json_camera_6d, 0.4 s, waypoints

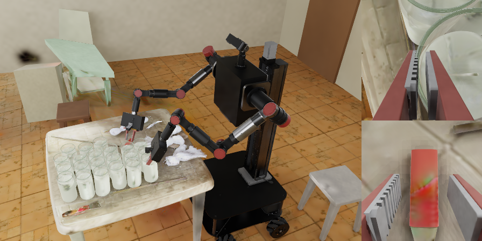R -325 115 2019, -20 98 8, -92 -22 34, 37. L -167 216 1654, -48 75 45, -9 -55 83, 5. Camera 1265, 0 -83 -56
{"right": {"position": [-0.325, 0.115, 2.019], "rotation": [-0.345, 0.006, -0.939, -0.917, -0.216, 0.335], "gripper": 0.037}, "left": {"position": [-0.167, 0.216, 1.654], "rotation": [-0.871, -0.357, -0.337, -0.094, -0.552, 0.829], "gripper": 0.005}}

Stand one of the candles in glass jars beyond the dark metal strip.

{"right": {"position": [-0.255, 0.018, 2.016], "rotation": [-0.407, -0.043, -0.912, -0.874, -0.273, 0.403], "gripper": 0.037}, "left": {"position": [-0.113, 0.163, 1.569], "rotation": [-0.870, -0.355, -0.341, -0.098, -0.554, 0.827], "gripper": 0.000}}
